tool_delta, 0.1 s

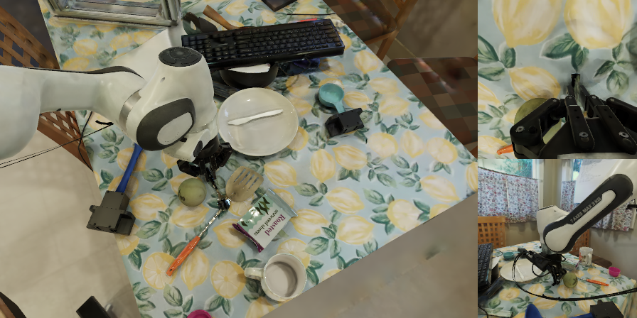R -71 702 308, 5 98 -18, 92 2 39, 10. Camera 717, 0 89 45, 100 0 0

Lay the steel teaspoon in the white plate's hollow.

R496501479500500500490
